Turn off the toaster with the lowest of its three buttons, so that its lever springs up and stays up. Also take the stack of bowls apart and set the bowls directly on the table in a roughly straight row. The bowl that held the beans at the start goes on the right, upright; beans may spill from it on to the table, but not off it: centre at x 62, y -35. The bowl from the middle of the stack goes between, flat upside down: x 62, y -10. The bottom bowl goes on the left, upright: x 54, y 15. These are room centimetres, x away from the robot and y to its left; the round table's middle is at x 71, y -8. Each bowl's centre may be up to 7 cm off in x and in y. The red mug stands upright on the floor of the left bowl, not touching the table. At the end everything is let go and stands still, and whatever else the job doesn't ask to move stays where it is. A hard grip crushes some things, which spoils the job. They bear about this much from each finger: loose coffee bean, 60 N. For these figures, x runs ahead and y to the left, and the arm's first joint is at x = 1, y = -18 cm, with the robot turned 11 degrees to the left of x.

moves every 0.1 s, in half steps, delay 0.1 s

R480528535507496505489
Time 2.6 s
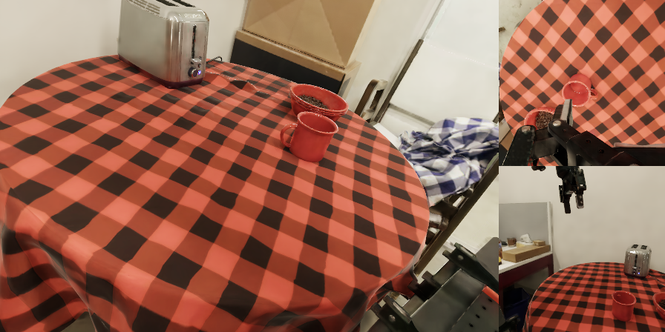C534 R548491356510599513409514460088e621414258

R459556572512492513489
R444582600516488516479
R442598616516486516489
R443602624518484514478
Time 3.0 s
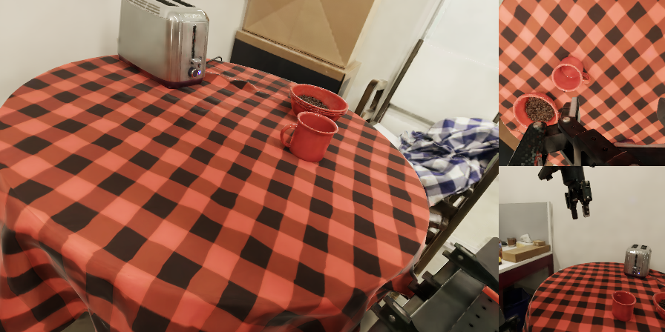C534 R541498364502598519410510458071e618413262

R443600626518482514488
R441598626520482516478
R439596627520482516487
R439594625520482516477
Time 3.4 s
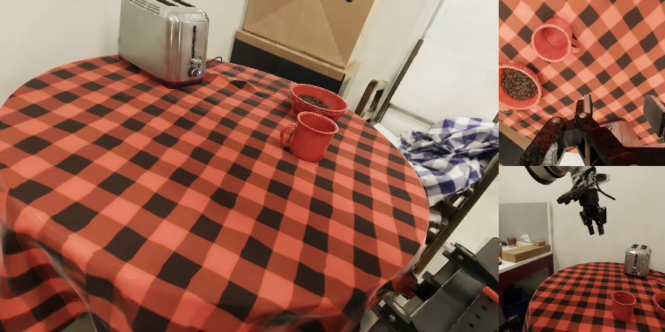C534 R532512382491595528412505453050e609412277

R437594627520482516486
R434592629520482516477
R430592634522482515485
R428594636522482515478
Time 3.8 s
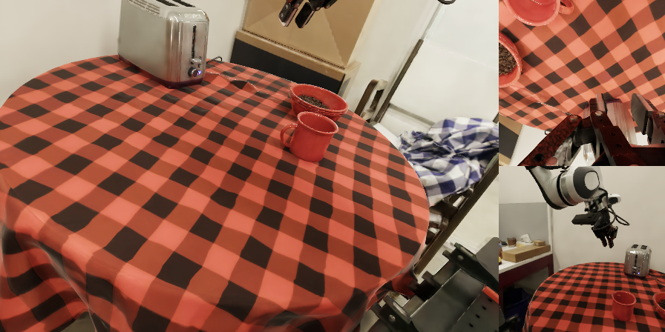C534 R522526398479590537415502447029e600415295

R427596638522480515483
R427596638522480515482
R425596640522482515491
R423596639522482517492
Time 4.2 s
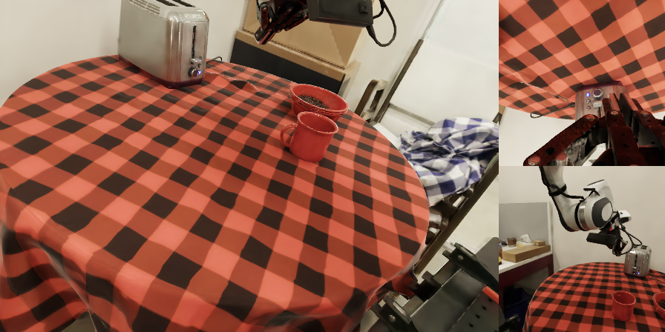C534 R513540415468584544420500441004e590425314

R419598637522482517500
R415598638523480519500
R415598638523480519500
R420590631523482519500
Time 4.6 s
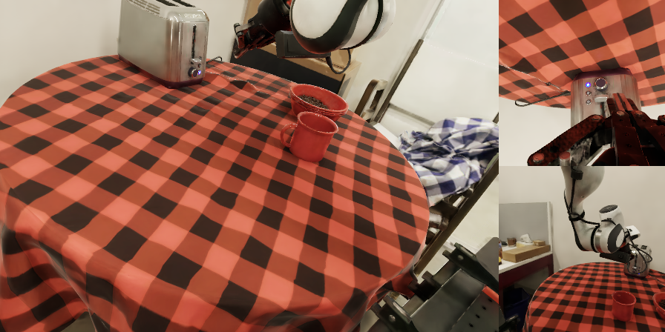C534 R503554432457576549424500435000e584442333

R425582624523484519500
R436564603518488518500
R446548583516490514500
R463524559513492510500
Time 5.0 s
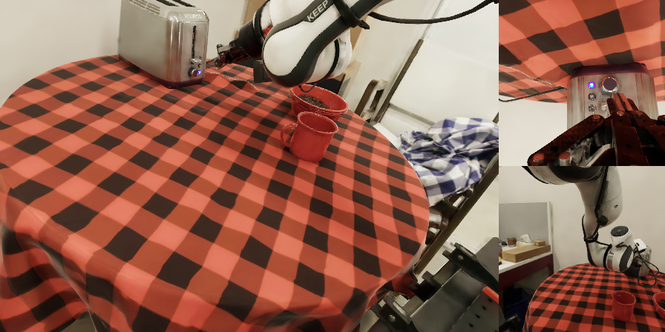C534 R494566446448569551429499430000e584463346

R475506539511494507500
R485496526506496503500
R490492515506496501500
R493494509
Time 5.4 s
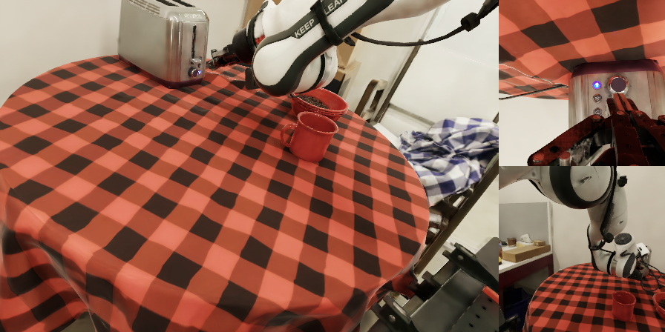C534 R491569452445565553430499429000e584472350

R495496507
R499500504
hold
hold
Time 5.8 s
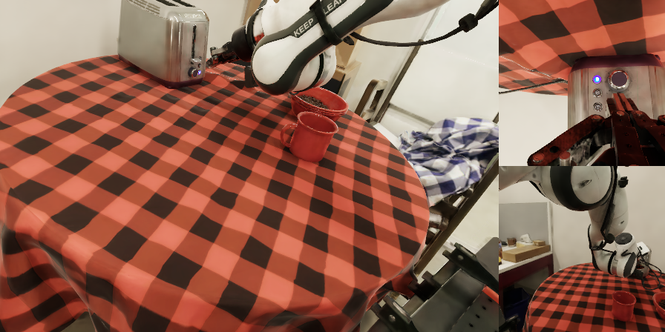C534 R490568452445564553431500428000e584473350

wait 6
R498504502
R499510506
R499512508
R497516510
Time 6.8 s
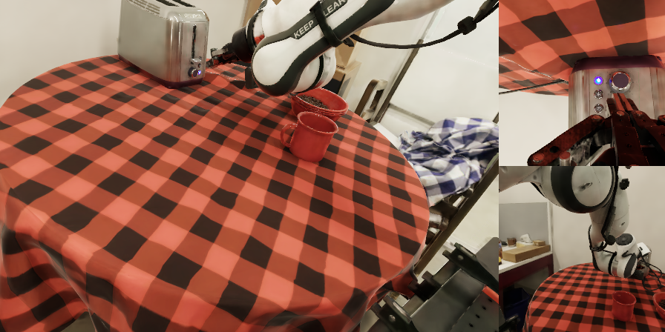C534 R490569453444564553431500428000e584474350

R497518510
R497516510
R498518512
R498518512
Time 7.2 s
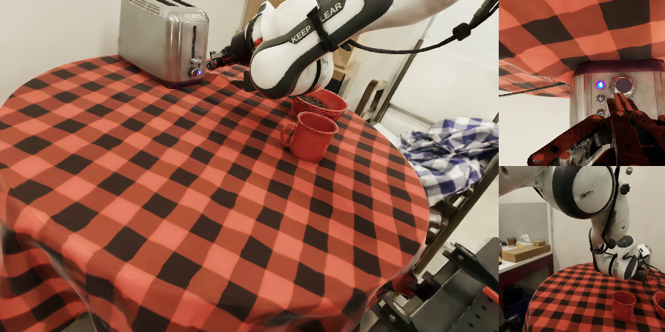C534 R490571454444563553431500428000e584476351

R498516512
R498518512
R498520512
R498518512
